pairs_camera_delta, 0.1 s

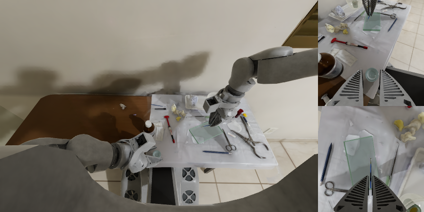R 270 90 653, -2 61 79, -24 -77 59, 9. L -11 206 552, 50 29 82, 46 71 -53, 48. Base. Head 0 52. Camera 593, 1 -61 -79

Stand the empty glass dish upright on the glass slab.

R: position x=+0 y=-1 z=+0 rotation rx=+0.0 ry=+0.0 rz=+0.1 grip=+1 | L: position x=+1 y=+0 z=+0 grip=-8 | base forward=+0 left=+0 turn_left=+0.0
